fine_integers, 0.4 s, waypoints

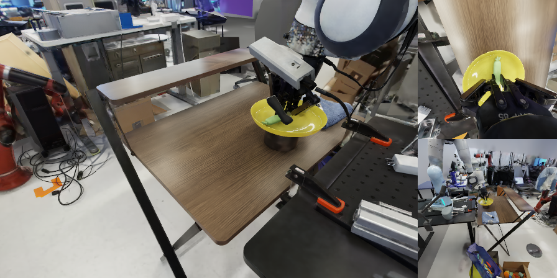R 470 12 95, 21 -4 -98, 96 -18 21, 17. Camera 211 464 376, 63 -51 -58, -65 -76 -3
46962,1248,9498,22884,18948,1986,1746

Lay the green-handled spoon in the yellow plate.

46844,1297,9687,22885,18957,2010,0
